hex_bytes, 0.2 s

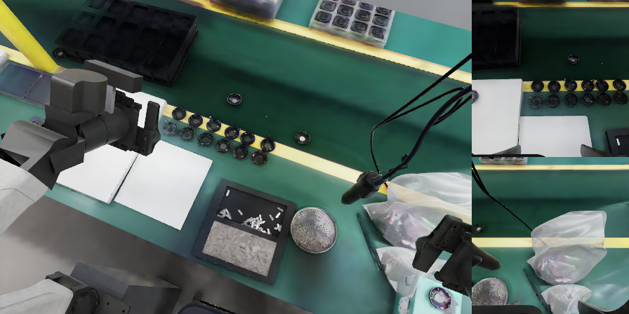R 348 535 61, 27 67 69, 93 0 -37, 73. L -199 554 304, 29 69 66, 92 -1 -39, 73. Camera 762, 0 91 41, 100 0 0

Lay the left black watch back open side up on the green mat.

80080080080080080001383786292C7E0814823009
